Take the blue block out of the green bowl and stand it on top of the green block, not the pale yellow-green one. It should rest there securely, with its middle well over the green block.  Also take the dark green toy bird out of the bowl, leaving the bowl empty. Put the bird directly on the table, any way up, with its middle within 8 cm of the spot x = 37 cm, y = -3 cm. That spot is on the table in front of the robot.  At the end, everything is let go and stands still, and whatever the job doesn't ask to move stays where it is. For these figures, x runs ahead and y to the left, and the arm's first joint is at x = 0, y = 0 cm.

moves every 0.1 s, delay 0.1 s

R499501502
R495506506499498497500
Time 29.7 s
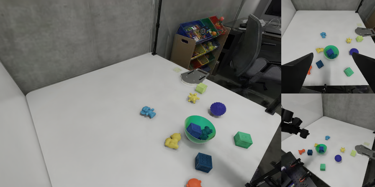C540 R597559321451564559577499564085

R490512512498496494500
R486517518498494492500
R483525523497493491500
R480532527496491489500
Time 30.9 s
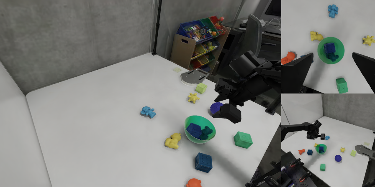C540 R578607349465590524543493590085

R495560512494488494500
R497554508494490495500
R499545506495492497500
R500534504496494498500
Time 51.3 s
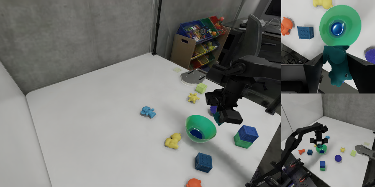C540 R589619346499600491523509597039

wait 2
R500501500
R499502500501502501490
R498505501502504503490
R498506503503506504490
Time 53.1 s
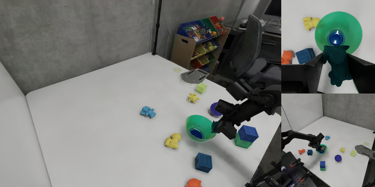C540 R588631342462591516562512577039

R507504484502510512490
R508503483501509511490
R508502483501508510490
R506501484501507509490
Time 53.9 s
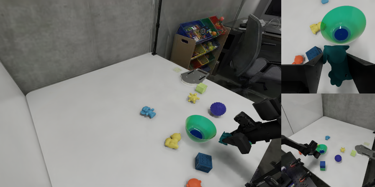C540 R593632330444578528572528564039

R501499498
R500499499
hold
hold
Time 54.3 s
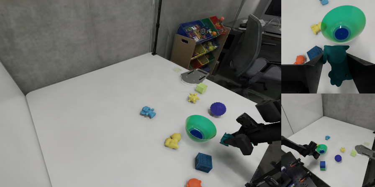C540 R594632329443577529572530563039

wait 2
R499506501
R497521504
R496538506
R496547505
R498544503
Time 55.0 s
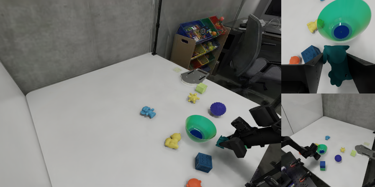C540 R593642331443577529572530563039

R498530501
R499513500
R499502501
R500500501
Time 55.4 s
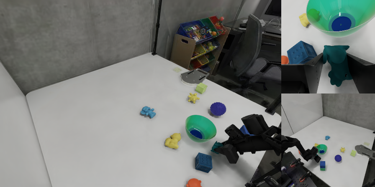C540 R592652331443577529572529563039

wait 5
R500502500
R500504500
R500505500
R500505500
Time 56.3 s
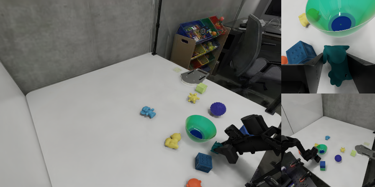C540 R592653331443577529572529563039

R500505500
R500503500
R500503500
R499503500
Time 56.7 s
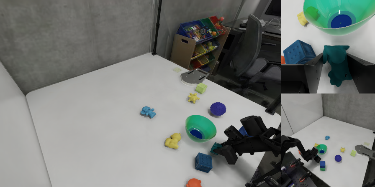C540 R592655331443577529572529563039

R499504500
R499505500
R500505500
R499503501
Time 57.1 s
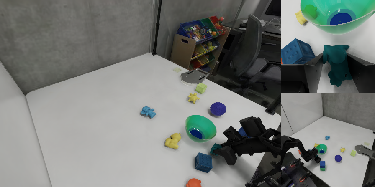C540 R592657331443577529572529563039

hold
hold
hold
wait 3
R501500499500500499532
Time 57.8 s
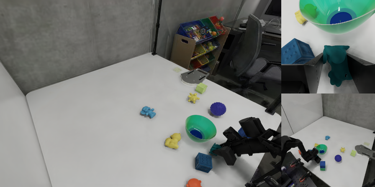C540 R592657331443577529572529563039

R501500499500500499532
R500500499500500500523
hold
hold
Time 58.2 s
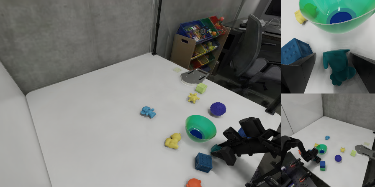C540 R592657331443577529572529563071

hold
hold
R501498501
R500495500499500498500
R500487503498500497500
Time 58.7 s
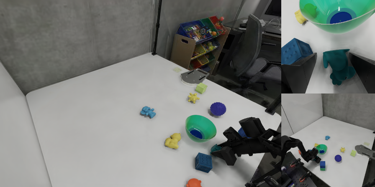C540 R592657331444577529572529563069

R501481504498500496500
R502475503498500495500
R504472501497501494500
R505469499497501493500
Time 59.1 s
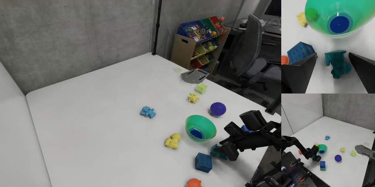C540 R593649331449582526574527562069

R506469497497500494500
R508470495498500494500
R506473494498500495500
R506479495498500496500
